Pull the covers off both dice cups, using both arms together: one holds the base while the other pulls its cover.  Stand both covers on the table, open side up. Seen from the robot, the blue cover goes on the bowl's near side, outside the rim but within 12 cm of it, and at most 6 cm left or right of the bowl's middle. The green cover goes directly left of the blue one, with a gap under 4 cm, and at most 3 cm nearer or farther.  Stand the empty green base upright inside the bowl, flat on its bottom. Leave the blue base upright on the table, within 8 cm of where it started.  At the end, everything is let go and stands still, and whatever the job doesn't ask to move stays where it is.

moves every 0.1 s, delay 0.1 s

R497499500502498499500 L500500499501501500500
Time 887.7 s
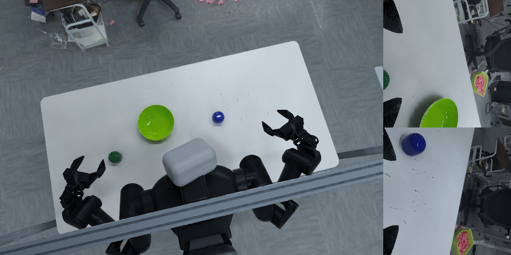C579 R593818330452557566581500559093e584799214 L379819279515558580598499482093e436799180

R493499500503497498500 L500500498501502500500
R482499501508492496500 L501500495503506499500
R472497502513487493500e500488481 L502500493505509499500e492490488
R459498502518482490500e501485478 L499506489506512498500e486487486
R449498499522477487500 L500512484506516498500
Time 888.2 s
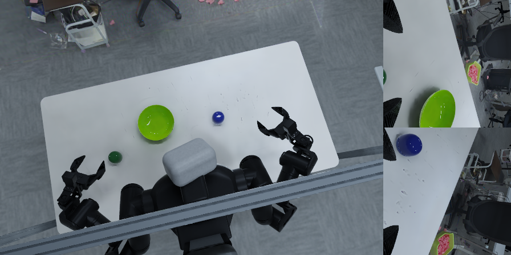C579 R581814332445549568566476571093e583798211 L381818278528550582595500468093e433798179

R441497501527476487500 L500524483507517497500
R439496503531477487500e506498501 L501532485508517495500e474495503
R437495504532478488500e513500508 L501544490506514495500e472496506
R437498501531478487500 L501555489503511496500
R437495504534481489500 L503557495502507496500
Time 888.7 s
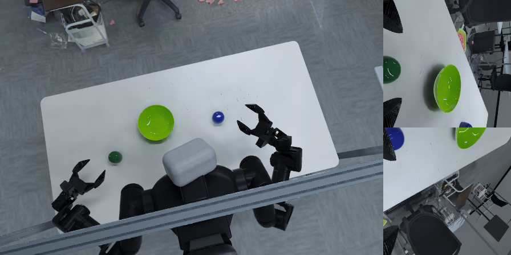C579 R548810333427527562522423559093e582798213 L382836270553539575581501442093e423796181

R438492507536482490500e499519534 L500556499501503498500e480506520
R441491507534485492500e495518534 L500546501e481501515
R445492505532487492500 L501540499
R456492506526491495500 L501526501
R467490508521494497500e477513523 L500516501
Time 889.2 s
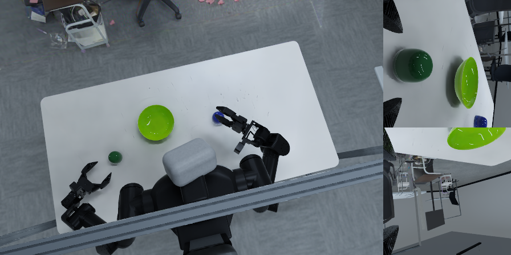C579 R521807334414507551498401511093e577807227 L382857270556537574580501440093e416799189

R481493506513498499500e493504510 L499507501e490495500
R488496501507498499500 L500502501e490492495
R495499500503499499500 L502502497
R499498500 L501502498
hold
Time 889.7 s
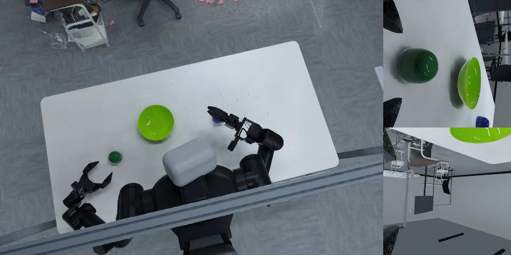C579 R513805336412501548495400493093e571810233 L382860270556537574580500440093e413798190

hold
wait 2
L502501502
L503502503
L508505508
L512509513
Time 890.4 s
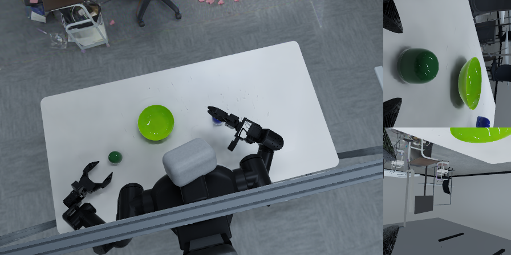C579 R513805336412500548495400493093e571810233 L383860271556537574580501440093e413798190

L516512520e501504505
L518513523e502505508
L518512520
L514510518
L510507512500500499460
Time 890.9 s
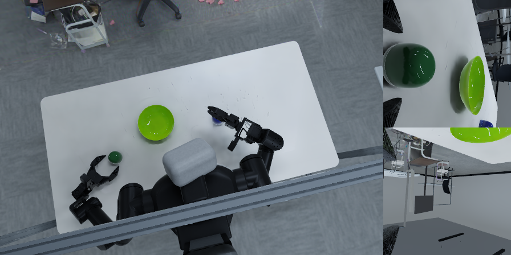C579 R513805336412500548495400493093e571810233 L390866280556537574580501440093e415800193

L506504507500500499460
L503502503500500500460
L501501502500500500473
L501501500500500500473
L501501500500500499473
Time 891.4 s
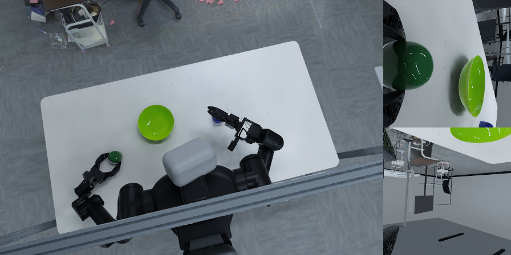C579 R513805336412500548495400493093e571810233 L392867283556537574580501440073e416801194

R498500499502499500500 L501498500
R496500498503498500500 L501495500
R491497496509496499500e505500504 L501483500
R486496492514493499500e506500506 L500473499
R478495486520489499500 L503459500
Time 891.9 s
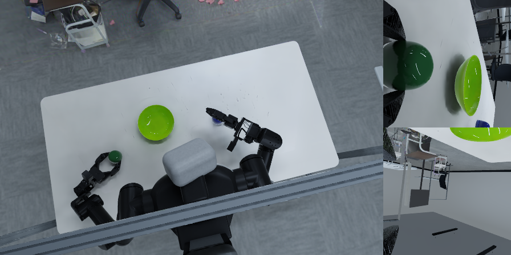C579 R510804334410496544496402483093e572810234 L392863283557537574580499439073e416800191

R472493484525487499500 L507451501500502501490
R467489481529487501500e530493502 L519444504501505501490
R463490476531485502500e541489503 L528442507501507501490
R461498468528485503500 L541441510500511501490
R463496473527487506500 L550440513500513501490
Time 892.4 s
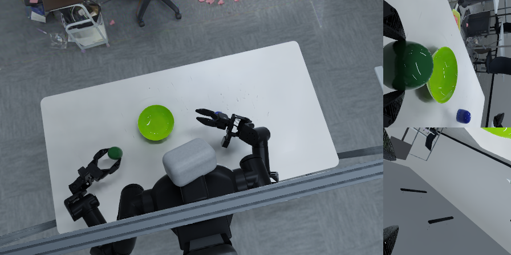C579 R497800325404479518505422438093e580809238 L402837286562536570575499434073e417792179

R464495475526489508500e504501518 L557440515501514501490e494491494
R465494478526490510500e499503522 L561441516501515501490e489495502
R465497477524491511500 L561445517502515501490
R465495479523493513500 L560451518502515502490
R467494480521494514500e478507524 L559465516501514501490
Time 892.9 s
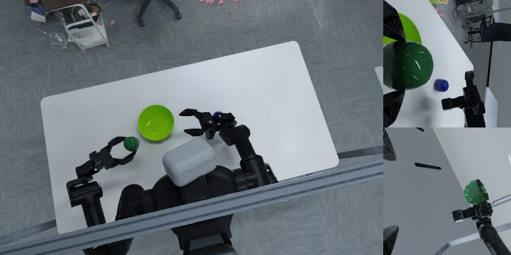C579 R480797313409461487528464411093e577811246 L431809294576537553557499418073e411788179

R469494482519495514500e480504528 L557475515501514501490
R475498484514496512500 L547487512501512500490
R478498488510497510500 L537493509501510500490
R487499494506498506500e494500517 L523498505500506500490
R493499498503499503500e507498518 L514498502500504500490
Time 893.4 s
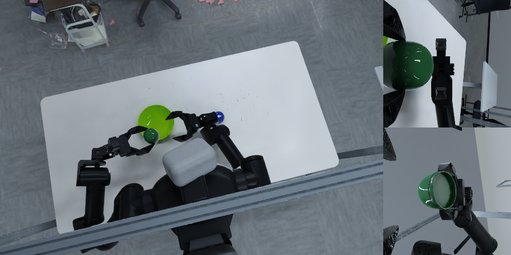C579 R467794305421448468538498408093e565813254 L454800301585537538540501409073e399789191

R497502498 L506499501
R497501499
hold
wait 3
R498500499
R496499498
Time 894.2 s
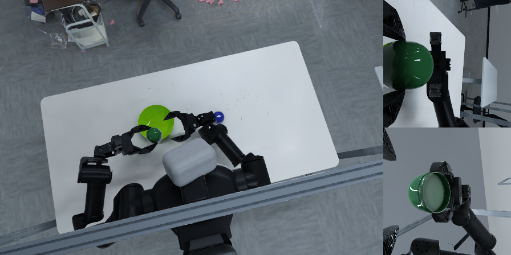C579 R466794305422447467539500408093e566813259 L456800301586537536538500408073e398789194

R490499495e507498509
R484498492e507498512
R479499488
R475497487
R477497488e497499508
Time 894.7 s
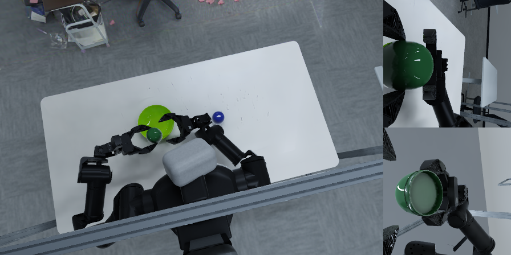C579 R459793302422447467539500408093e566812261 L456800301586537536538500408073e398789194

R480497490e501498512
R487501492500499499460
R493500495500500500460
R497500498500500500460
R499500499500500500476e504499505
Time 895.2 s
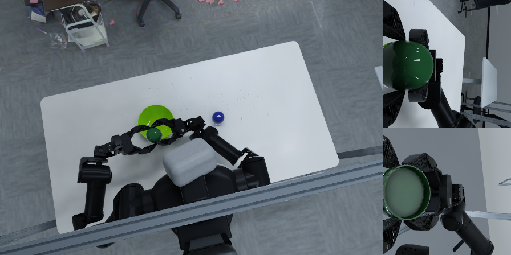C579 R452792298422447467539500408070e565812264 L456800301586537536538500408073e398789194

R499500499500500500476e504499505
R499500499500500499476
hold
L500500500500500500514
L500500500500500500514
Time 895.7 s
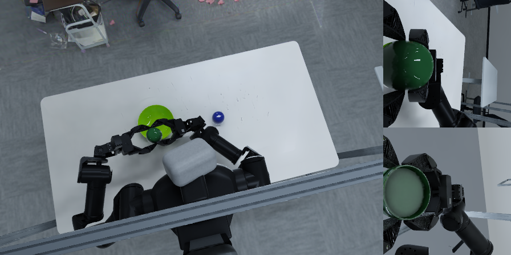C579 R452792298421448468538499408070e566812265 L456800301586537536538500408074e399789193

L500500500502500497512
L500501500503500493506
L500504500504499486500
L500504500507499480500
L500506500507499476500
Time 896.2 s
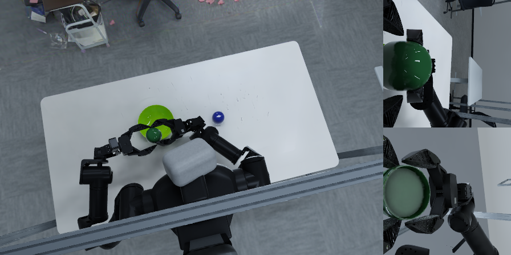C579 R451792298421447468539499408070e566812265 L457799301590522537538502407086e404793192

L500507501507499475500
L500507502506499481500
L500507502505499486500
L500504501503500492500
L501505501500500497500
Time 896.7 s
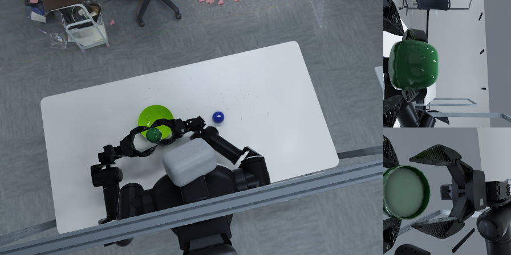C579 R451792298421448468539499408070e566812265 L457802301592487538538500408086e419802193

L500502501500500500460
L500502500500500500460
L500501500500500500465
L500501500500500500480
L500501500500500500479
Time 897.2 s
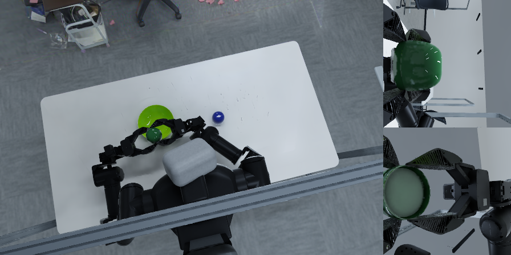C579 R451792298421448468538499408070e566812265 L457802301591485538538500408067e420803193

L500501500500500500479
R500498500
R500496500
R500489500
R500483500
R500479499e510496512
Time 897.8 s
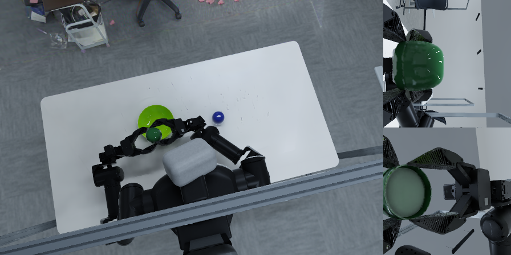C579 R451790298421448468539499408070e567811266 L457802302591485538538500408067e420803193

R501482501e512495514
R501488499
R500492500
R500497501
hold
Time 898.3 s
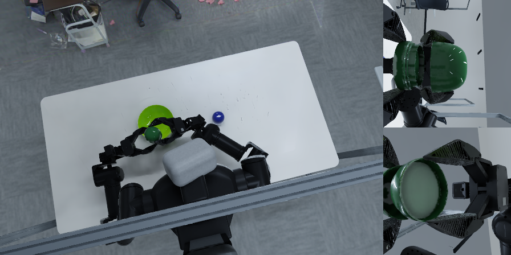C579 R451783298421448467539499408070e571810269 L457803301591485538538500408067e420803193

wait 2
R502499502 L498500500
R504499502 L496501499
R510499504497498497490 L490505497
R515499507494496494490 L484507495
R517498508490494489490 L478512497
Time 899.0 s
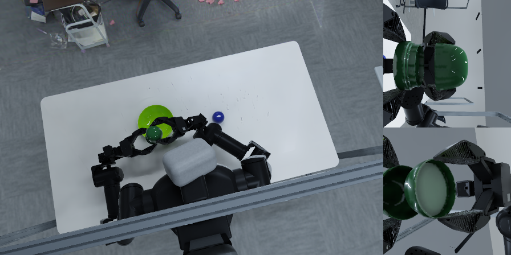C579 R454783299420449468541494409070e575809270 L455804300592485537538500407067e420803194

R517497508486492486490 L474516498500499502490
R513496504481490482490 L474520507499498504490
R507497501477490479490 L476522513498498504490
R503496496476491479490 L480525521498498505490
R499497494475492478490 L484527526498498506490e483501525
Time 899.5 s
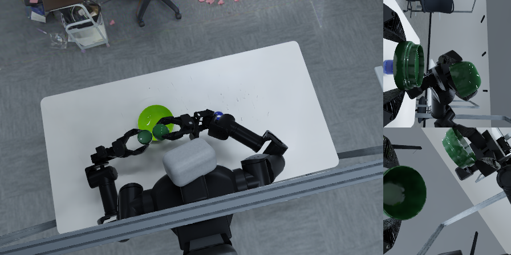C579 R459783301410467470544443430070e591799278 L443815304591491540540499408067e416804200

R496497492473493478490 L486526528498499506490e482501528
R495497492473495479490 L487528528498499506490
R495503491472497479490 L487527529498499506490
R495509491471498479490 L487527529498499506490
R494521489469500479490 L486526530498498506490
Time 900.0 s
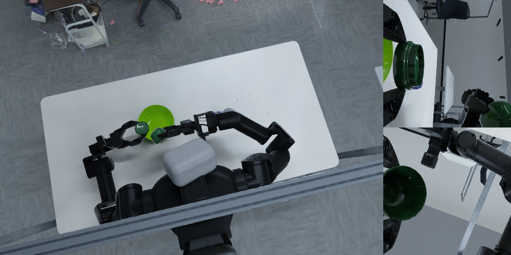C579 R457784297404489474519406472070e595794284 L437828316591501542542500409067e411805213

R494531489469502479490 L486526530498498506490
R494542487468504480490 L488524527498499505490e492497532
R494549487468505480490 L490521525498499504490e492496531
R494554485467506481490 L491517519498499504490
R494553486467508481490e495517470 L492512515499499503490
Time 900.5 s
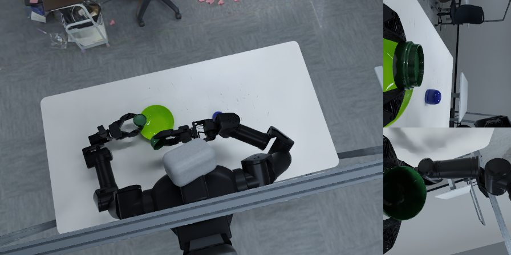C579 R453804293403513480481406529070e596796279 L431841329589511544544500410067e409805228

R494554485467511481490e492519464 L495507509
R493550486467513483490 L498503505
R494551485467514484490 L500501502
R493552485467515484490
R493552486469516485490 Le494497498
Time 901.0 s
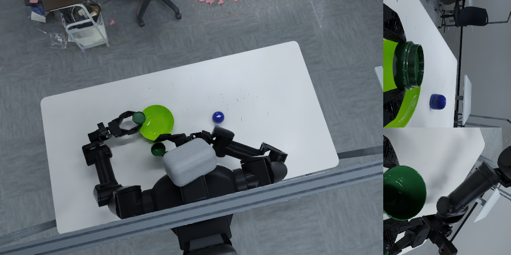C579 R450836287408539488471457585070e590805263 L429844332589513544545500411067e408804233

R493550488471517486490e472516464 Le493496498
R491546490476515488490e470514468 L498501499
R489541493481513491490
R486533497488509494490
R484526498493506496490
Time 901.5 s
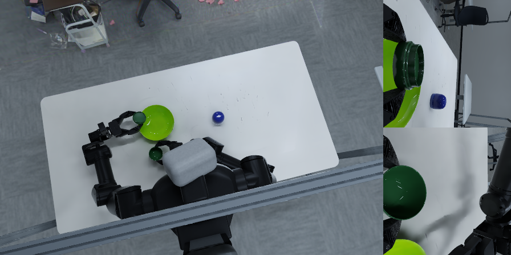C579 R446856283415551492488495599070e578811251 L429844332589513544544500410067e407804233

R484519498497503498490
R486514498
R491512500
R495510501e497500509
R499507501500500499516e501500510
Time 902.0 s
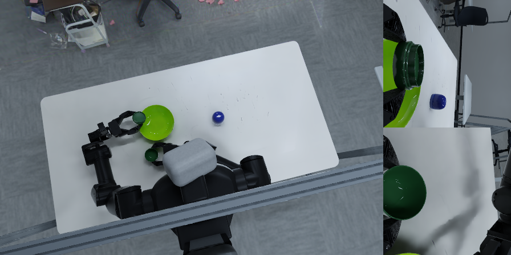C579 R439864282415553493491500600071e570813250 L429843332589513544545500411067e407803233

R500505501500500499516
R500503501500500500513
R501503500500500500506 Le496498498
Le496498498
L501502499
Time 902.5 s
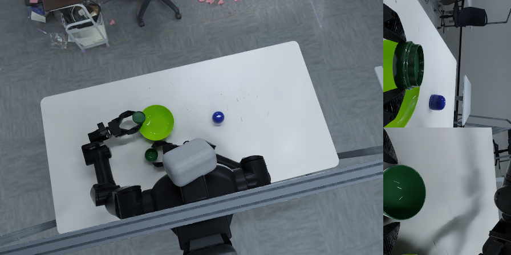C579 R439865283415553492491500600085e570812252 L429843333589512545545500411067e406803233

hold
hold
hold
hold
hold
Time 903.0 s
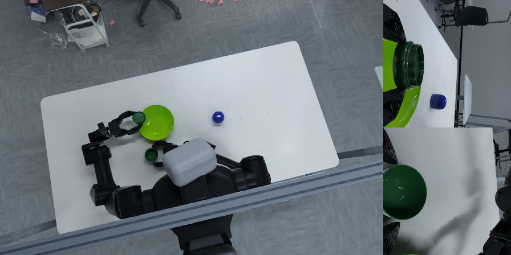C579 R439866283416553493491500600085e571812252 L429844332589513544545500410067e406803233

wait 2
R502497500
R504495500
R510487500
R516480500
R522472502
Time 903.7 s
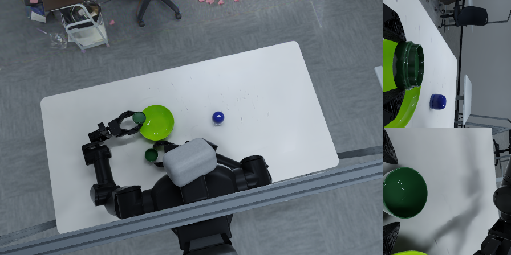C579 R442863283416553493491500600085e574812252 L429844333589513544545500411067e406803233

R526467503
R523468512498503499500 L501500500
R518471519497505499500 L502500500
R510474533496508498507 L508501499500498500490
R505479544494511497507 L514502498499497500490
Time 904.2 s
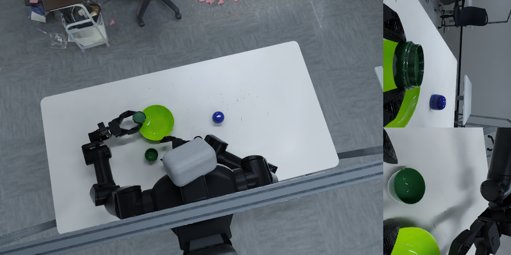C579 R453849288417555495496504600086e580810252 L430843333588513545546501411067e406803232

R498476557493513498506 L522505494499497500490
R498478563492515497500 L527504495500495500490
R497479562493515497500 L531505494499495500490
R497481556493513498500 L532504493499495500490
R496486544494510498500 L526503495500496499490
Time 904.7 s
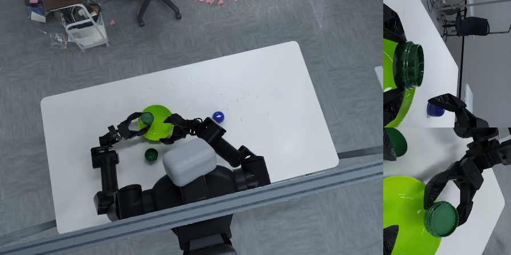C579 R454841316421561506521518596092e565812262 L441845332584514553553501415067e409805222

R495490535496509499500 L521503495500497499490
R491498521498505500500e488496516 L513502497
R489505513499503499500e494497513 L509501497
R488511508 L504501498
R483512502 L503502498
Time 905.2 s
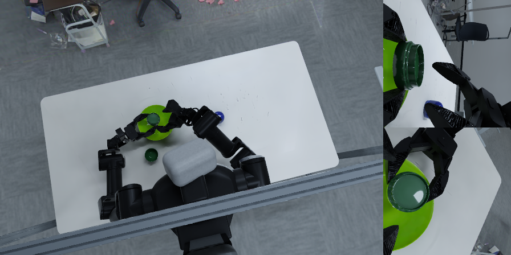C579 R449840329424563512533522592092e556811271 L448845331582513556557501418067e413807216

R485512500 L502502499
R488509502e499498508 L502501499
R492505502500500500460e503497510
R497503502500499500460 L501502499
R498501500500499500460
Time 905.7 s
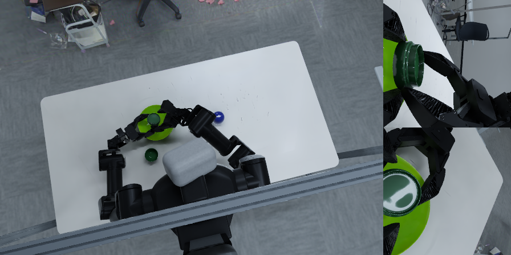C579 R444844330423563511532523592069e554810273 L448846331582513556557500418067e413807216

R500501499500500500477
R500500500500500500479
R500500500500500500479
R500499500500500500479 L500499500500500500520
L500499500500500500520
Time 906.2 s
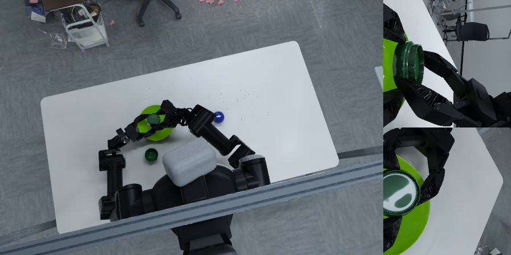C579 R444845330423563511532523592067e554810274 L448846331582514556557500418068e413806216

L496499497500500500517
Re507498507 L491499494500500500508
Re509497509 L480497488
L471496483
R499504499501499499490 L463495478500499501507
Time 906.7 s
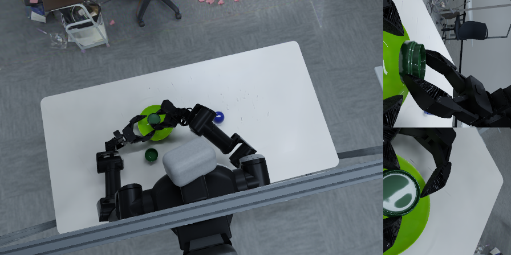C579 R444844330424563511532523592067e556810275 L444845327582513556556500417086e411805213

R500509498502499498490 L460493476500499501507
R501519499505499494490 L462489478499499501506
R503527500507499491490e508496512 L466485482
R502532497507498490490e507495514 L471478486e490490486
R504535498507498489490 L475473490e491489487
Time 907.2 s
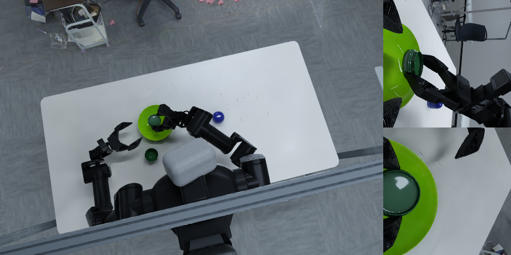C579 R444854330431570516532510594067e556809277 L426838315582513556556499417092e404799205

R504531498506498491490 L476467492
R503524498504498493490 L476466491
R502517500502499495490 L480471493
R502513501 L483476494
R502510502e506496509 L488484496
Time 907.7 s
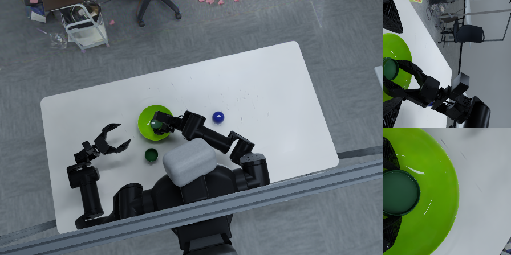C579 R445865329438576519529500596067e555808280 L416823312582513556557499418092e399793200

R502510501e507496510 L492490498
R503507503500501499515 L496495499
R503504501500501499515 L498497500
R503502501500501500512
R502502501500500500505
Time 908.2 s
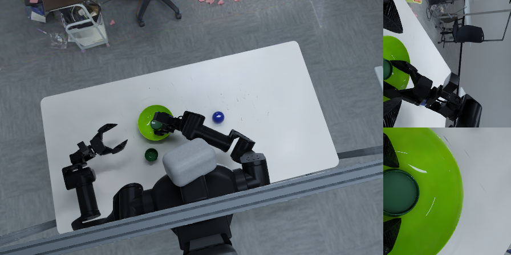C579 R445868329438576519529500596080e556807281 L415820311582513556557500418092e398791198

R502502501
R503502501
R502501501
hold
hold
